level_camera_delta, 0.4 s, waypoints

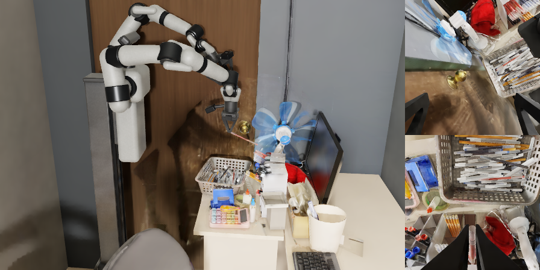R 119 615 1748, -2 100 1, 21 0 98, 7. L 108 417 1895, 56 83 -7, -60 34 -72, 89. Camera 909, 0 34 94, 100 0 0

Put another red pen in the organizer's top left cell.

R557538487502500508498 L500500500500500500499
